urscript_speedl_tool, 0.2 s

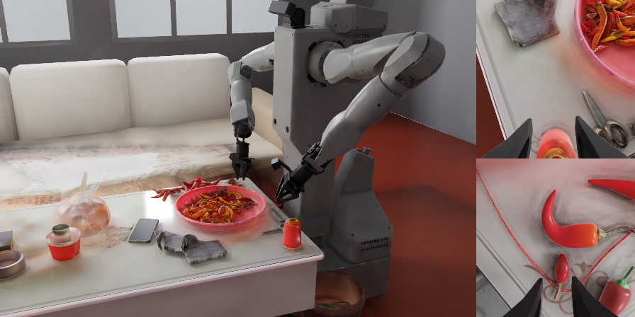R 12 840 2052, -6 92 -38, -94 8 34, 25. L 139 703 1533, -63 77 6, 9 -1 100, 38. Camera 886, 0 34 94, 100 0 0

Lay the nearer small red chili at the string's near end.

speedl(in_tool([0.019, -0.004, -0.108, 0.00, 0.00, 0.00]), a=5) # right
rq_move(183) # right
speedl(in_tool([0.000, 0.000, 0.000, 0.00, 0.00, 0.00]), a=5) # left
rq_move(147) # left
